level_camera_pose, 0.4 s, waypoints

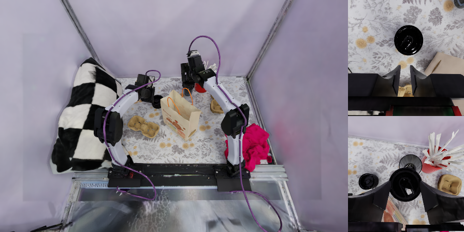R 81 697 702, -15 55 82, 99 3 16, 69. L -168 826 615, 20 82 54, 97 -8 -23, 23. Camera 957, -2 86 51, 100 2 0
R520674425485555582599503516069 L458707404520582554597492477023

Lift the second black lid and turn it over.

R521680427488558581599499515028 L455712404512587548597499477023
